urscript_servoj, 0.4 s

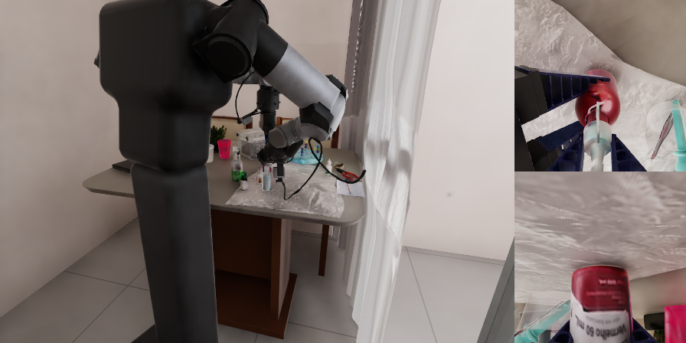R joints -50 -39 68 -85 146 -21 -66, 463 18 37, 47 55 -69, -76 65 0, 35. L joints -83 16 -57 -45 68 87 -91, 462 16 108, -3 3 -100, 70 71 0, 21. Camera -519 -638 442, 76 55 -35, 59 -81 0
servoj([-0.8702, -0.6732, 1.1875, -1.4803, 2.5460, -0.3702, -1.1519]) # right
rq_move(169) # right
servoj([-1.4413, 0.2775, -0.9937, -0.7916, 1.1932, 1.5119, -1.5838]) # left
rq_move(204) # left

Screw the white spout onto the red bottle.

rq_move(255) # right
servoj([-1.4258, 0.2598, -1.0036, -0.7610, 1.1843, 1.4847, -1.5673]) # left
rq_move(255) # left
